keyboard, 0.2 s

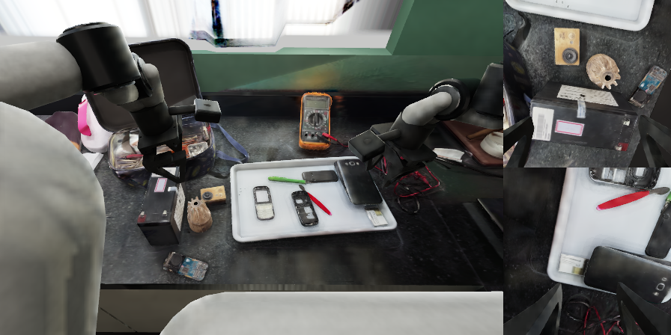R 262 374 342, -13 99 -3, -36 -2 93, 46. L -143 345 347, 17 99 1, 25 -4 -97, 89. Base. Camera 523, 0 72 69, 100 -1 0

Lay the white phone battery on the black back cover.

R> d3 f8 s2 i1 q8
